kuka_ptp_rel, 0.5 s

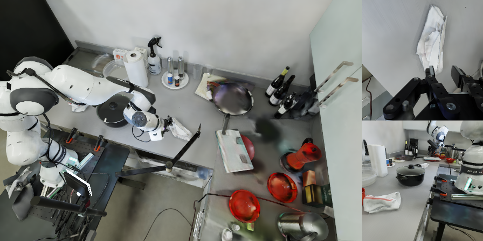R joints -53 23 -5 -123 64 164 0, 544 339 176, 22 43 -87, 39 78 48, 36. Camera 748 -148 1140, -13 49 -86, 97 26 0

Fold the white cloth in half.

END
